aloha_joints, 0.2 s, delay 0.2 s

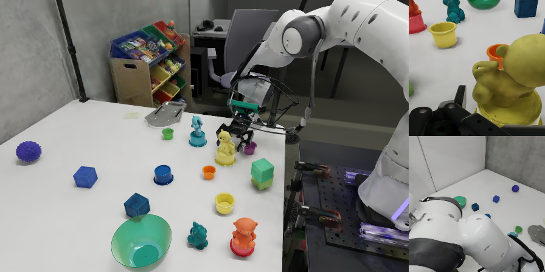R joints -43 72 -11 -78 59 86 26, 465 -253 61, 26 91 -34, 95 -30 -7, 88. Camera 349 561 659, 21 -81 -55, -97 -25 0
[-0.755, 1.250, -0.186, -1.369, 1.025, 1.495, 0.454, 1.00]

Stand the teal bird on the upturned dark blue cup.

[-0.729, 1.025, -0.268, -1.509, 0.953, 1.496, 0.411, 1.00]
